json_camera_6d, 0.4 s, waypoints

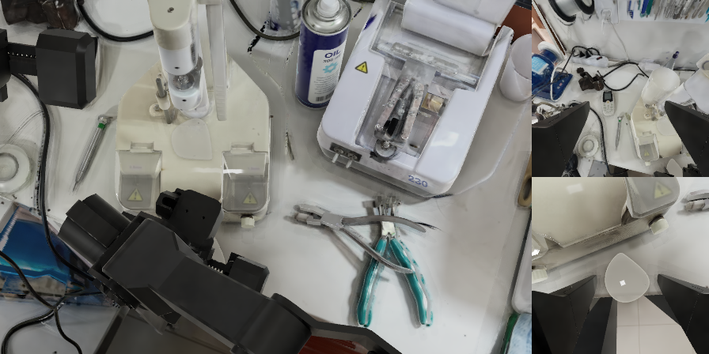R -80 100 825, 18 -1 98, 92 35 -16, 71. L -227 -133 621, 14 -47 87, 99 15 -8, 86. Camera 823, 0 -37 -93
{"right": {"position": [-0.080, 0.100, 0.825], "rotation": [0.348, -0.935, -0.067, 0.921, 0.355, -0.163], "gripper": 0.071}, "left": {"position": [-0.227, -0.133, 0.621], "rotation": [0.095, -0.871, -0.483, 0.985, 0.151, -0.079], "gripper": 0.086}}

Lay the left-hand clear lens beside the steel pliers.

{"right": {"position": [-0.080, 0.103, 0.832], "rotation": [0.348, -0.935, -0.066, 0.921, 0.354, -0.165], "gripper": 0.072}, "left": {"position": [-0.227, -0.133, 0.621], "rotation": [0.095, -0.871, -0.482, 0.985, 0.151, -0.079], "gripper": 0.086}}
